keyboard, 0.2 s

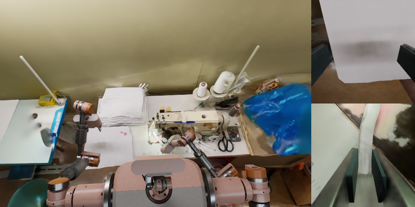R 48 1283 468, -33 90 28, 65 0 76, 14. L -421 1131 519, 2 100 -4, 100 -2 3, 78. Camera 1301, -1 84 54, 100 1 0

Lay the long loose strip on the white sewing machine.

R> z18
